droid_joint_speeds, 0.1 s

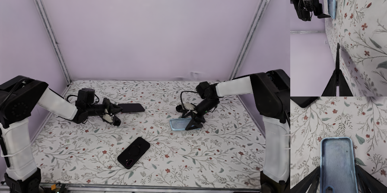R joints 17 120 77 -39 -35 -74, 353 -188 22, -6 58 -81, 100 7 -2, 75. L joints -20 111 45 36 36 108, 390 149 77, 46 -79 -39, -20 34 -92, 8. Camera -178 3 643, 76 2 -64, 2 -100 -1

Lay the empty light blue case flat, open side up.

[0.00, 0.02, 0.01, 0.02, 0.01, 0.00, 0.63, 0.01, 0.01, -0.01, 0.02, 0.01, 0.00, 1.00]
